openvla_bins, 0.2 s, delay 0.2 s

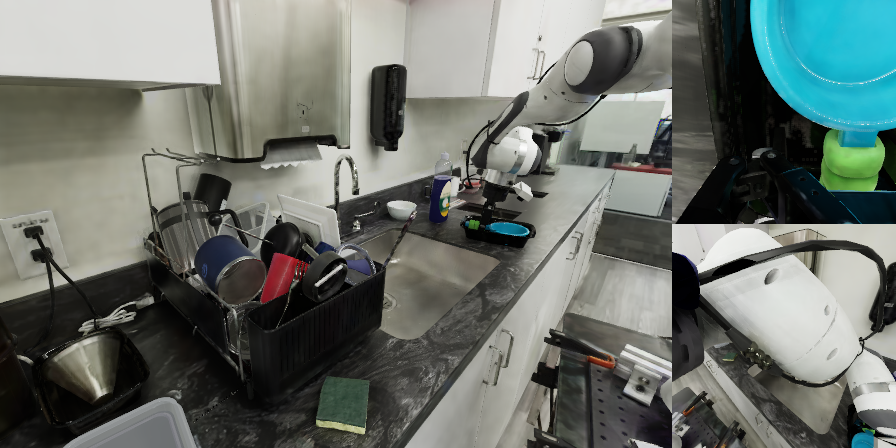R 502 17 1120, -15 90 41, -46 30 -84, 68. Camera 428, -1 -94 -34

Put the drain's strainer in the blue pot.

122 108 112 128 129 128 188
